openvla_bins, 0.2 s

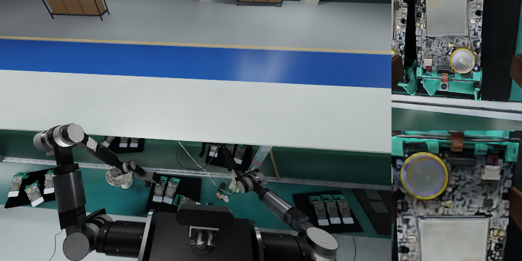R 161 116 1379, 20 17 97, 97 14 -22, 65. L -271 353 1121, 25 57 79, -95 -1 31, 74. Camera 1195, 1 -63 -78

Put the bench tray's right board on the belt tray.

128 128 128 128 128 128 99 128 128 128 128 128 128 255
